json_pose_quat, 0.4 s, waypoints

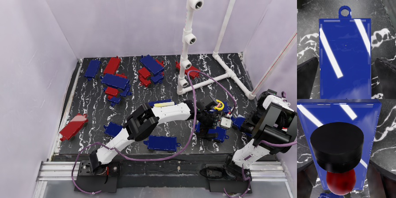R 232 -437 35, -12 -13 -98, -78 63 1, 72. L 196 -260 37, -29 -71 -65, -93 38 0, 92. Camera -175 15 939, 53 6 -84, 4 -100 -5
{"right": {"position": [0.232, -0.437, 0.035], "rotation": [0.082, 0.430, -0.898, 0.034], "gripper": 0.072}, "left": {"position": [0.196, -0.260, 0.037], "rotation": [0.348, 0.506, -0.753, 0.235], "gripper": 0.092}}

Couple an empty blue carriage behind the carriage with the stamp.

{"right": {"rotation": [0.082, 0.430, -0.898, 0.035], "gripper": 0.058}, "left": {"position": [0.196, -0.261, 0.039], "rotation": [0.348, 0.505, -0.753, 0.239], "gripper": 0.057}}
